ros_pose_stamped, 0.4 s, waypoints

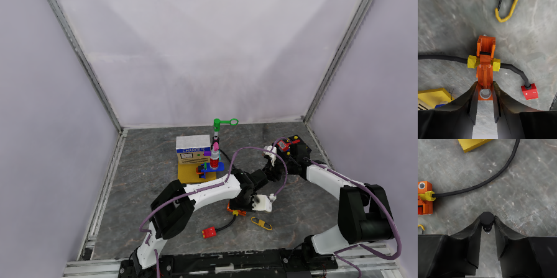R 335 -190 104, 36 76 -54, 90 -43 -1, 20. L 205 -53 69, 4 -16 -99, -97 24 -8, 24. Camera -123 67 893, 65 -2 -76, -5 -100 -2
right_pose: {position: {x: 0.3354, y: -0.1899, z: 0.1040}, orientation: {x: -0.744, y: -0.465, z: -0.404, w: 0.258}}
right_gripper: {position: 0.0204}
left_pose: {position: {x: 0.2055, y: -0.0525, z: 0.0686}, orientation: {x: 0.612, y: -0.786, z: 0.078, w: 0.034}}
left_gripper: {position: 0.0239}

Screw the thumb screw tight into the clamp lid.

right_gripper: {position: 0.0000}
left_pose: {position: {x: 0.2078, y: -0.0557, z: 0.0648}, orientation: {x: 0.596, y: -0.800, z: 0.064, w: 0.037}}
left_gripper: {position: 0.0000}
